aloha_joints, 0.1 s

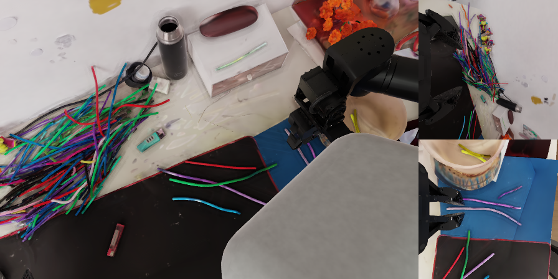R joints -29 -56 53 -107 34 -50 86, 249 -232 44, -18 0 -98, -5 100 0, 18. L joints 33 8 59 -140 0 45 -77, 266 444 216, 74 -31 -60, -37 -93 1, 92. Camera 160 70 905, 23 -11 -97, -44 -90 0
[0.573, 0.140, 1.033, -2.439, -0.006, 0.794, -1.336, 1.00, -0.512, -0.978, 0.929, -1.873, 0.593, -0.880, 1.499, 0.20]

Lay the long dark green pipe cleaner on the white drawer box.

[0.573, 0.140, 1.033, -2.439, -0.006, 0.794, -1.336, 1.00, -0.522, -0.963, 0.938, -1.875, 0.605, -0.892, 1.496, 0.20]
